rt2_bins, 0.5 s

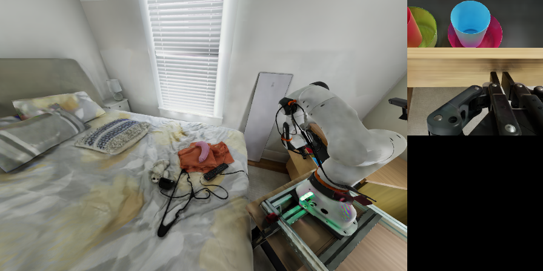R 261 -498 -30, -38 -45 -81, -76 65 0, 13. Camera -56 649 693, 75 -36 -56, -41 -91 3

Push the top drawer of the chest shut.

0 110 107 127 128 128 128 215
